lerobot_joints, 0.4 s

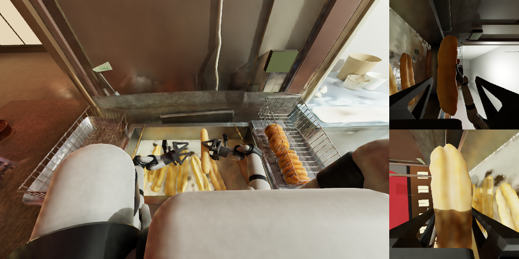R joints 10 -11 13 -84 23 69 -47, 508 12 222, 43 89 -17, -2 -18 -98, 67. L joints 10 13 13 -83 52 69 -53, 477 109 247, 49 -87 0, 0 0 100, 89. Torso joints 720. Base. Camera 63 63 841, 68 0 -73, -1 -100 -2
{"right_j1.pos": 9.8, "right_j2.pos": -10.7, "right_j3.pos": 13.1, "right_j4.pos": -84.5, "right_j5.pos": 22.8, "right_j6.pos": 68.5, "right_j7.pos": -47.3, "right_grip.pos": 74, "left_j1.pos": 9.6, "left_j2.pos": 13.4, "left_j3.pos": 13.0, "left_j4.pos": -83.4, "left_j5.pos": 52.3, "left_j6.pos": 68.9, "left_j7.pos": -52.7, "left_grip.pos": 99, "t1.pos": 720.0, "forward.pos": 0.0, "left.pos": 0.0, "turn_left.pos": 0.0}

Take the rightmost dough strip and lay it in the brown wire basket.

{"right_j1.pos": 5.8, "right_j2.pos": -12.0, "right_j3.pos": 14.1, "right_j4.pos": -75.1, "right_j5.pos": 24.8, "right_j6.pos": 66.8, "right_j7.pos": -53.7, "right_grip.pos": 71, "left_j1.pos": 9.6, "left_j2.pos": 13.4, "left_j3.pos": 13.0, "left_j4.pos": -83.4, "left_j5.pos": 52.3, "left_j6.pos": 68.9, "left_j7.pos": -52.7, "left_grip.pos": 99, "t1.pos": 720.0, "forward.pos": 0.0, "left.pos": 0.1, "turn_left.pos": 0.0}
